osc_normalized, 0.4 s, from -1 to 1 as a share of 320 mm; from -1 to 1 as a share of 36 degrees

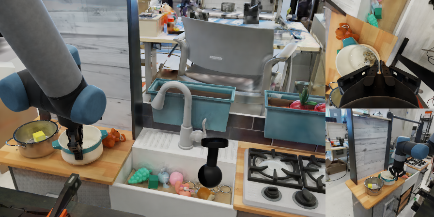R 568 1 54, 0 1 -100, -91 -41 -1, 5. Camera -14 -412 583, 83 24 -50, 28 -96 0

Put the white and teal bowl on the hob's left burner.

[-0.008, -0.050, 0.172, 0.000, 0.000, 0.000, 1.00]
